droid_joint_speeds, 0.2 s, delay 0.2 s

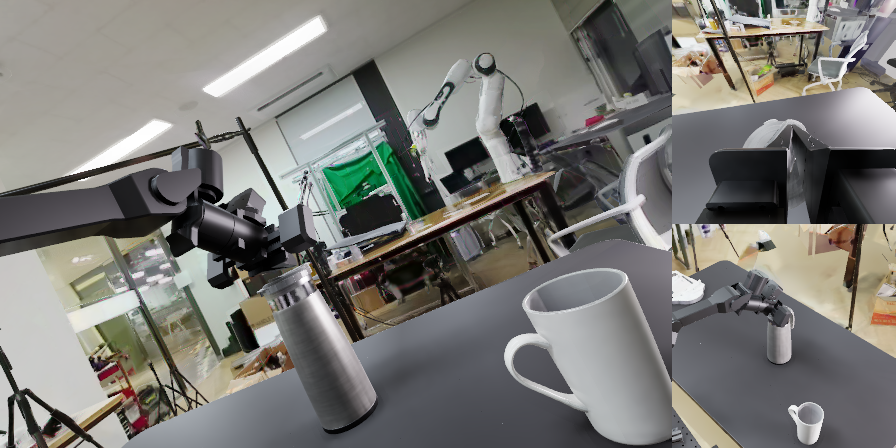R joints -4 129 130 -34 -1 1, 629 -45 252, 84 -5 -54, -7 -100 -1, 0. Camera 100 -334 267, 94 34 1, 31 -84 -44

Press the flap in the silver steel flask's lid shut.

[0.00, -0.01, 0.26, -0.24, 0.00, 0.00, 1.00]
